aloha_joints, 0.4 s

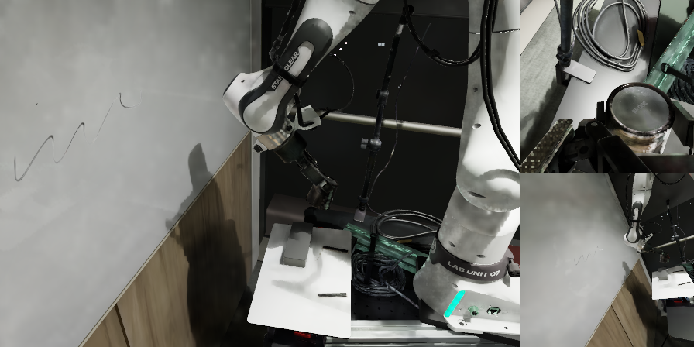R joints -22 15 2 -131 -20 105 -32, 292 -192 151, -70 -8 -71, -31 93 20, 60. Camera 228 593 683, 25 -80 -55, -96 -29 0
[-0.386, 0.267, 0.031, -2.286, -0.344, 1.833, -0.550, 0.68]

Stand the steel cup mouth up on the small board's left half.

[-0.388, 0.001, 0.105, -2.498, -0.140, 2.002, -0.899, 0.23]
